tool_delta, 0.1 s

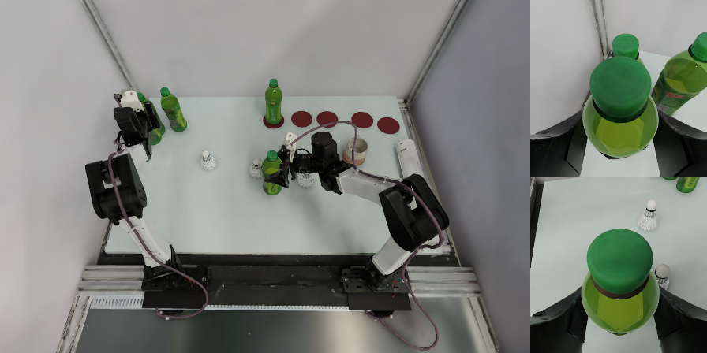R -6 777 484, -96 21 17, 17 1 99, 66. L -460 773 713, -27 22 94, 96 0 28, 66. Camera 939, -2 86 51, 100 2 0

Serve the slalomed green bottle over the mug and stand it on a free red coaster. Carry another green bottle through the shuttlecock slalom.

R500499501501501499459 L500500500500500500459
